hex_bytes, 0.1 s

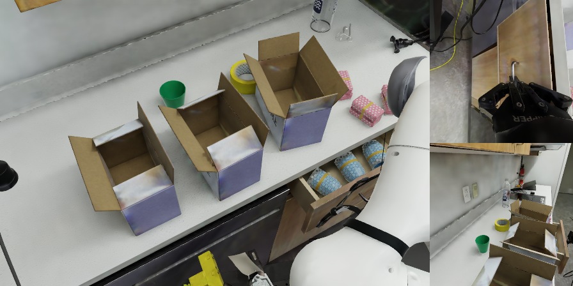R 446 983 518, -66 63 41, -32 -73 61, 9. Camera 1060, -3 81 59, 100 4 0

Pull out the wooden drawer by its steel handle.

82879579E800800800FFF
